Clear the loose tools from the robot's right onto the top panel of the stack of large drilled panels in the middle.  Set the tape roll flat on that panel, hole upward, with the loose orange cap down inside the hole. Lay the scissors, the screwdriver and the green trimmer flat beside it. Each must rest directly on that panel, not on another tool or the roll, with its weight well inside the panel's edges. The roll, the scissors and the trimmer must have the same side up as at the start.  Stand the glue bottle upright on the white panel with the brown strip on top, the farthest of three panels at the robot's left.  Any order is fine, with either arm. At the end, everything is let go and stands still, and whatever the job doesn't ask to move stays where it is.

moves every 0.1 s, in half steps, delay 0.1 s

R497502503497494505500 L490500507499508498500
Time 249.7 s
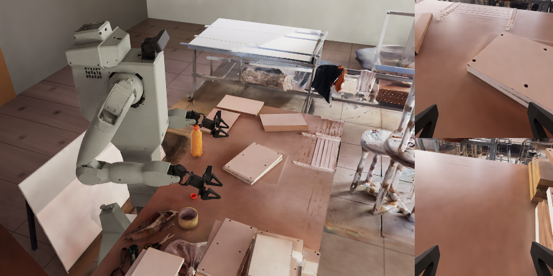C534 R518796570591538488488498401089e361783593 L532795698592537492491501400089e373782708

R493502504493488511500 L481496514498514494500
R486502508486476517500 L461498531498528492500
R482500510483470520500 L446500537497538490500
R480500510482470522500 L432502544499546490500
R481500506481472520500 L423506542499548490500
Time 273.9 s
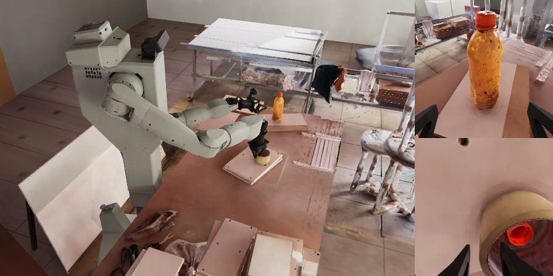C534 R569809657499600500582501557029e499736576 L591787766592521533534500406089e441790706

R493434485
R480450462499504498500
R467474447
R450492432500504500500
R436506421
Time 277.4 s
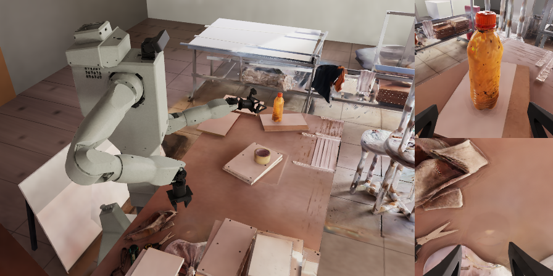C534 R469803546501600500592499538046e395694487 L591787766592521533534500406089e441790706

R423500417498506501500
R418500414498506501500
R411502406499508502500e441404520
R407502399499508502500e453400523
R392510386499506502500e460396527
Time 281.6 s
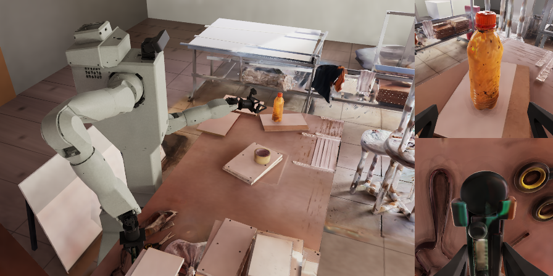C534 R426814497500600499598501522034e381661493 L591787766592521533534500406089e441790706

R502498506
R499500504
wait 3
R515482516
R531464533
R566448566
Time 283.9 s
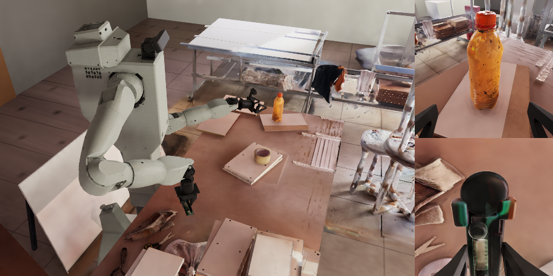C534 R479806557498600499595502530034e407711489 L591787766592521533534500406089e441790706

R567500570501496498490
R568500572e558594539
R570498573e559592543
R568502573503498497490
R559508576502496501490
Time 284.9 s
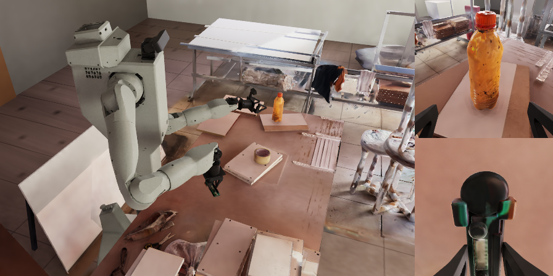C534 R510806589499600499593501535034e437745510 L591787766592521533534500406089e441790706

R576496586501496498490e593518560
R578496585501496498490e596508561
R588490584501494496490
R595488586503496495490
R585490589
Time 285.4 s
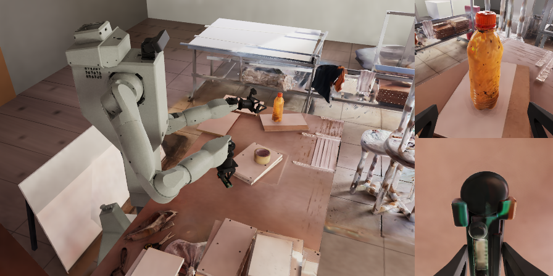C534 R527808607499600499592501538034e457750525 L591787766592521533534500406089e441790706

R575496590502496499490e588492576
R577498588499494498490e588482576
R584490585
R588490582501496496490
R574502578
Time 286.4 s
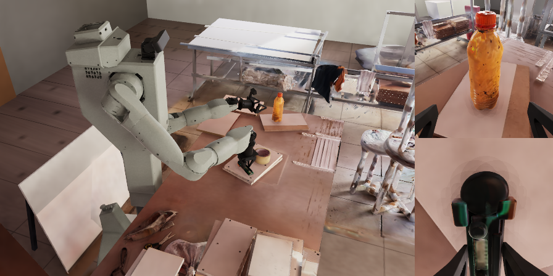C534 R554816638499600500590501543034e484750557 L591787766592521533534500406089e441790706

R506518507
R504508507
R502502506e506492500
Re506492498
hold
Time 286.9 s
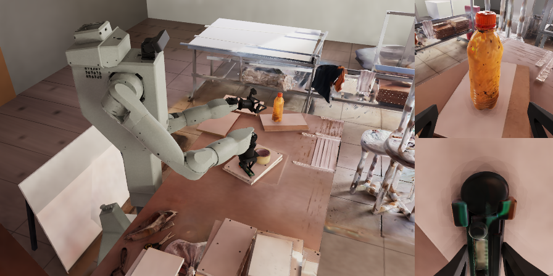C534 R556818639500600500590500543034e484751559 L591787766592521533534500406089e441790706

hold
hold
R502500499500498500514
R502500499500498500511
R501502498500500500510
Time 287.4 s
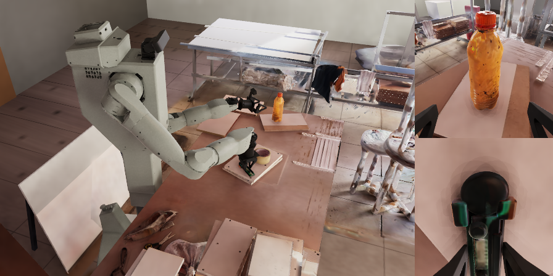C534 R556818639500600500590500543039e484750558 L591787766592521533534500406089e441790706

hold
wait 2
R500480500
R500460500
R494442495
R494430487501498498500
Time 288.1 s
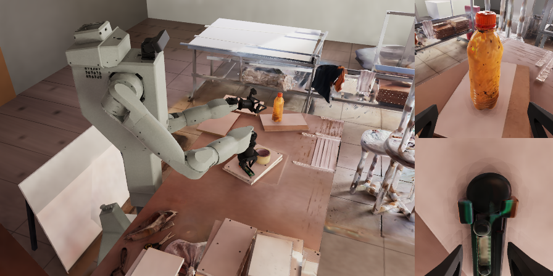C534 R555815639499600500590501544044e485749557 L591787766592521533534500406089e441790706

R478448469502494499500
R465470454501492502500e490468434
R447490435501488504500e476468420
R436500421499486502500
R437494417501486502500
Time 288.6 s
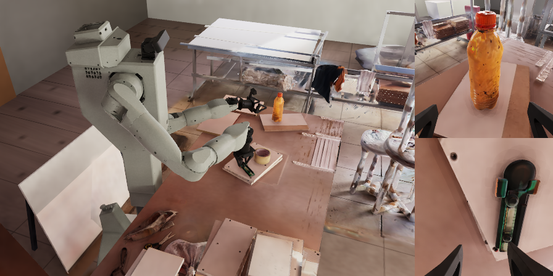C534 R547806631499600501586500550044e482742544 L591787766592521533534500406089e441790706

R431500418501486502500
R428502421501486504500
R426504422501486504500
R428504421501484504500
R428502419501484504500e435466422
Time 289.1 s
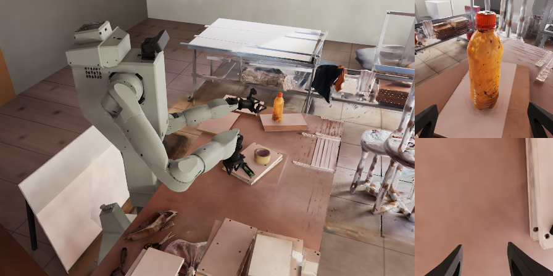C534 R532804613498600502579500561044e469738525 L591787766592521533534500406089e441790706

R428502419501486504500e433464424
R428500419501486504500
R430498421502486501500
R430498421501486504500
R428500419501486504500
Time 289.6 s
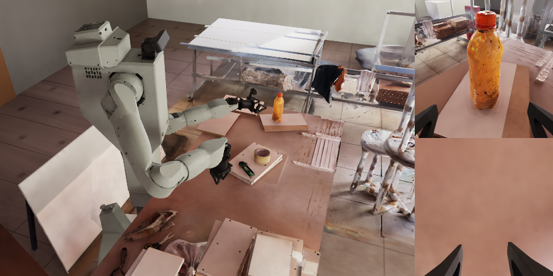C534 R515804595495600504570501572044e453731508 L591787766592521533534500406089e441790706

R426502422501486504500
R427500424501486504506
R429500423499486502506
R431500423501486502500
R427500424501486504500
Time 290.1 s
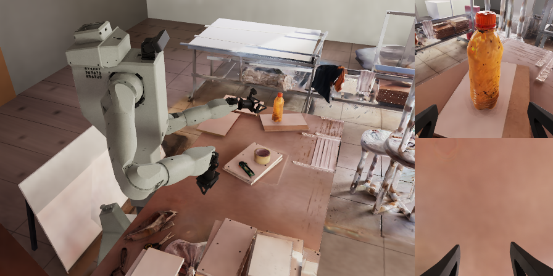C534 R499804578492600505559501581049e434721496 L591787766592521533534500406089e441790706

R428500421499488504500e409456467
R429500423499488504500e410454473
R423504425501486504500
R418504422501486504500
R423498419499486504500
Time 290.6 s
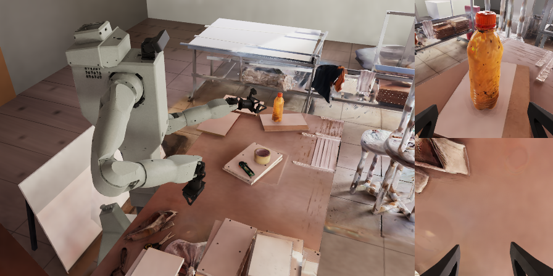C534 R482805561489599506548500588049e414709489 L591787766592521533534500406089e441790706

R425496418499486504500
R422498421501486504500
R421498419501486504500
R418498414499484504500
R417498412499484504500
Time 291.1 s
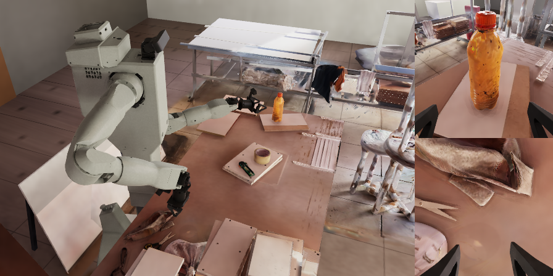C534 R465804542487599506535499594049e395694487 L591787766592521533534500406089e441790706

R409504406499486504500
R403512400499486504500
R405532401497490505500e467430510
R416546408497496505500e492446507
R435550436e509468502
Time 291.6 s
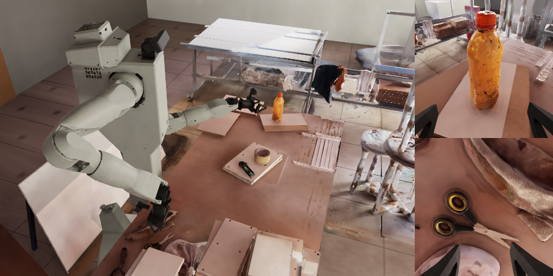C534 R446807522484599504524500597049e381679490 L591787766592521533534500406089e441790706

R436550446e508478500
R449534461
R474512483
hold
R505498503
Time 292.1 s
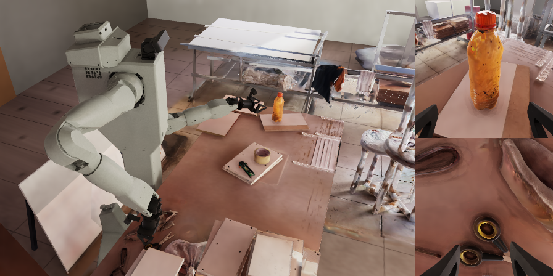C534 R436814513482598504522500597049e383675490 L591787766592521533534500406089e441790706

hold
hold
R502504501501500504500
R502510501502500508500
R504514501503498510500
R504516499502498508500
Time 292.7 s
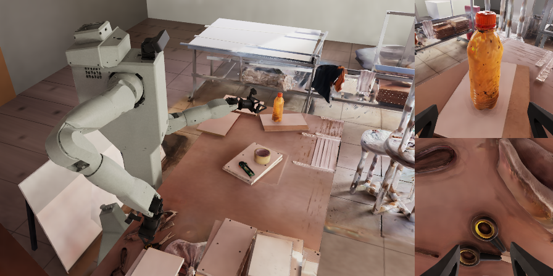C534 R437815514479598505523499597049e383677489 L591787766592521533534500406089e441790706

R504516499501500510500
R501516498501500510500
R504518499503500510500
R502518501503500510500
R502516499500500508500
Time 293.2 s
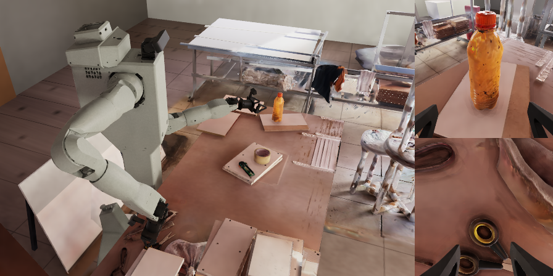C534 R437818514471596507523499597049e387682488 L591787766592521533534500406089e441790706

R500516500
R496516499501500504500
R493516498e516506497
R494516500e516506497
R486520502
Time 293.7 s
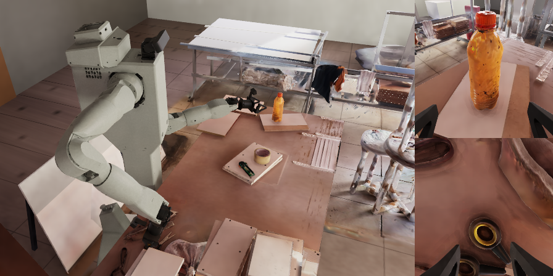C534 R439821514469595508523499597049e389686488 L591787766592521533534500406089e441790706

R478524503500500506500
R480520502500500506500
R494514500
R498512499
R498512499
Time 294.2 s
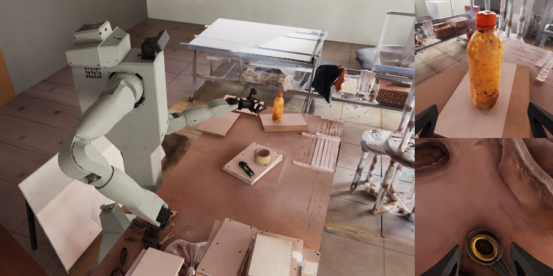C534 R436825515467594508523500597049e391688487 L591787766592521533534500406089e441790706

R499512498
R499512498
R498512499
R498512499
R496512501
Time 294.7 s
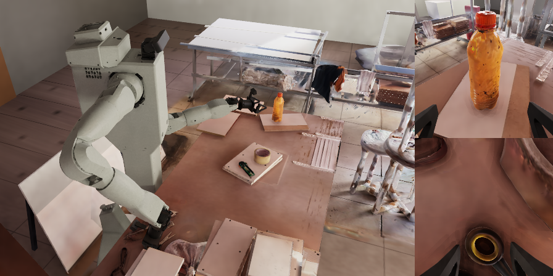C534 R437827514467594508523500597049e392689487 L591787766592521533534500406089e441790706

R498512499
R498510499500498500476
R500500500500500500476
R500500500500500500487
R499500498500500500488
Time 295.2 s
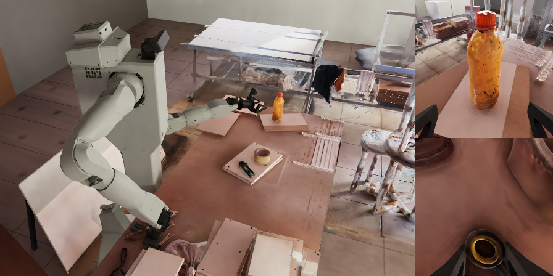C534 R437827513467594507522501598038e392690487 L591787766592521533534500406089e441790706

R499500498500500500488
R498490501500500500488
R499482498
R498458499
R496438495
R500436492
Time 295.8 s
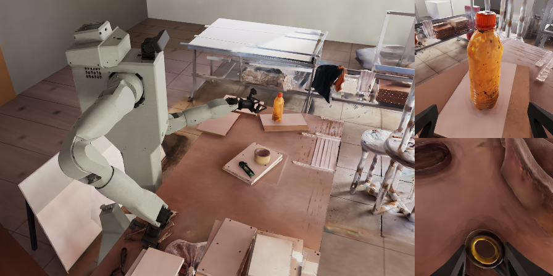C534 R435821515466594508522500598038e391686488 L591787766592521533534500406089e441790706

R503448489
R498472492
R498490499e504486501
Re508494500
R492502502
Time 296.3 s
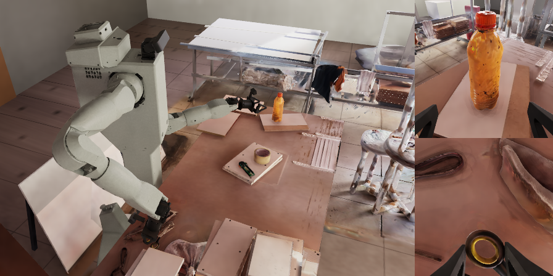C534 R438814513468594506522501598038e388679488 L591787766592521533534500406089e441790706

R484504503
R494502500
hold
hold
hold
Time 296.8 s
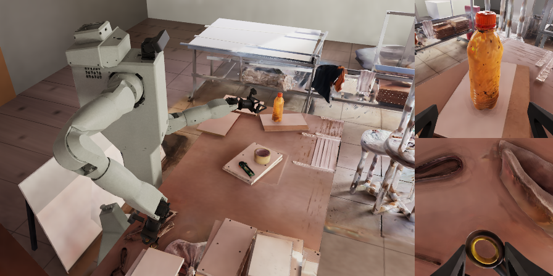C534 R436815513467594507522501598038e389679488 L591787766592521533534500406089e441790706

hold
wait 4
R503476516
R507454531
R522430560500502500490
R533422574500506500490
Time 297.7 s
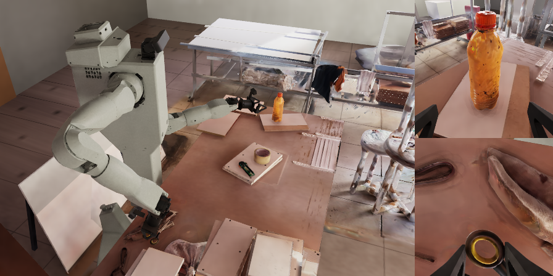C534 R436809518466594507523501597038e389677488 L591787766592521533534500406089e441790706

R554440596501512498490e524500497
R562464602501514498490e537534491
R561490605499518502490e547570488
R557506621505518503490
R553510607504516501490
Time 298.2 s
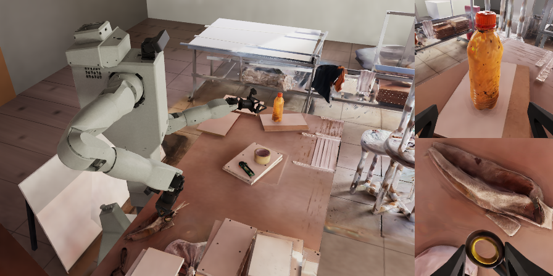C534 R452797538468594509534502594038e394682487 L591787766592521533534500406089e441790706

R556508594504516501490
R560502588504514499490
R563500585503514497490
R561502584502514499490
R560502582502514499490
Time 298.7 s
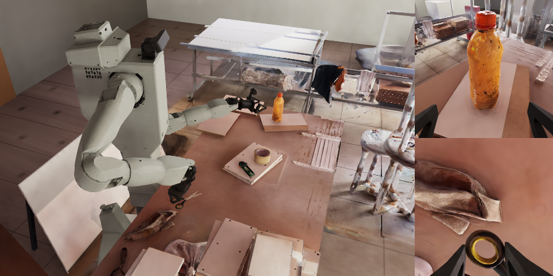C534 R464799560469594515547502588038e404706488 L591787766592521533534500406089e441790706

R563500583503514497490
R561498584503514497490
R558498583502514499490
R561498584502514499490
R562498588504516499490
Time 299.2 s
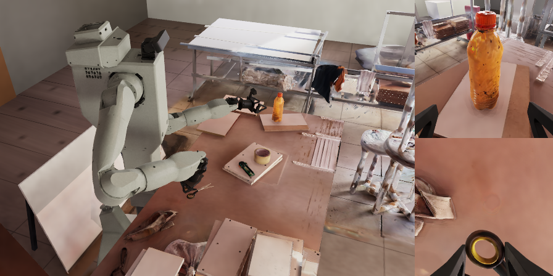C534 R478799578471594518558502582038e416727495 L591787766592521533534500406089e441790706

R564498587502516499490
R564500587502516499490
R568498592501516498490
R567498597502516499490
R567498599502516499490e588542563
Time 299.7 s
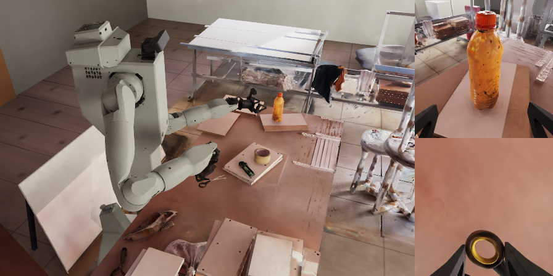C534 R493799598475594523570501572038e432745508 L591787766592521533534500406089e441790706

R572496601502516499490e594532563
R581492601499518498490
R588488603501520496490
R582492611501518498490
R575496611502518499490e591512579
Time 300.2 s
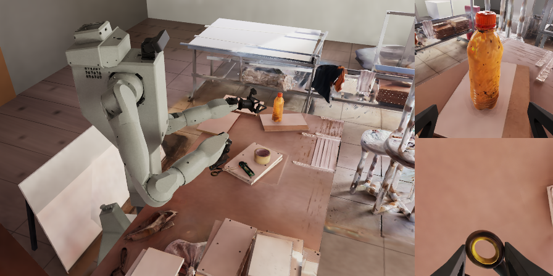C534 R511799621480594527580500559038e451754524 L591787766592521533534500406089e441790706

R572498608500518500490e590500577
R580490605501518498490
R586484604501520498490
R575490605502518499490
R569496604502518499490e569494590
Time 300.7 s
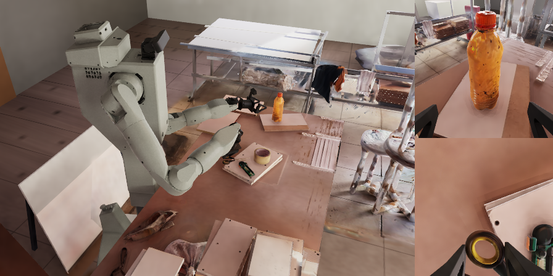C534 R528800645484594530589501545038e469757544 L591787766592521533534500406089e441790706

R569496603502518499490e564488587
R569490596500516500490
R571488598499516498490
R567490599499516498490
R563494598502516499490
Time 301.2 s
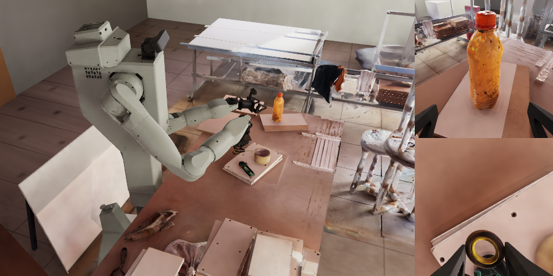C534 R545800667489594532595501531038e482756566 L591787766592521533534500406089e441790706

R560494595502516499490
R561496590500516500490
R558494589500516500490
R556498581500514500490
R551506570500512500490
